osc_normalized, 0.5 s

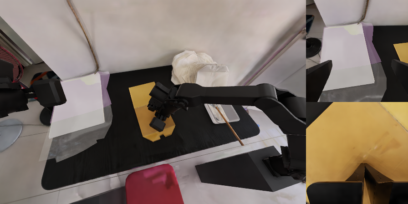R 330 28 18, 23 29 -93, 78 -62 0, 0. L 349 382 279, 75 -3 -66, -3 -100 1, 86. Camera 84 117 530, 54 -13 -83, -23 -97 1

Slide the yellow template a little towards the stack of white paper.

[0.022, 0.068, 0.001, 0.000, 0.000, 0.000, 1.00, 0.000, 0.000, 0.000, 0.000, 0.000, 0.000, -1.00]
